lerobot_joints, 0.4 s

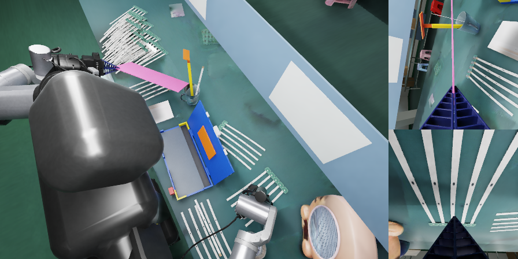R joints -30 -46 35 -95 -34 60 121, 461 -239 45, 40 6 -91, -18 98 -2, 0. L joints 73 38 44 -102 158 52 -101, 119 540 271, 88 -11 -45, -46 -34 -82, 3. Camera 142 -192 969, 19 37 -91, 89 -46 0
{"right_j1.pos": -30.2, "right_j2.pos": -46.3, "right_j3.pos": 35.5, "right_j4.pos": -94.5, "right_j5.pos": -34.4, "right_j6.pos": 60.0, "right_j7.pos": 120.6, "right_grip.pos": 0, "left_j1.pos": 72.8, "left_j2.pos": 38.3, "left_j3.pos": 44.0, "left_j4.pos": -102.3, "left_j5.pos": 158.5, "left_j6.pos": 51.6, "left_j7.pos": -100.8, "left_grip.pos": 3}

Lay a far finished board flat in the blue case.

{"right_j1.pos": -31.4, "right_j2.pos": -45.4, "right_j3.pos": 34.5, "right_j4.pos": -92.4, "right_j5.pos": -34.6, "right_j6.pos": 60.3, "right_j7.pos": 121.9, "right_grip.pos": 0, "left_j1.pos": 72.7, "left_j2.pos": 38.2, "left_j3.pos": 44.1, "left_j4.pos": -102.5, "left_j5.pos": 158.3, "left_j6.pos": 51.7, "left_j7.pos": -101.0, "left_grip.pos": 0}
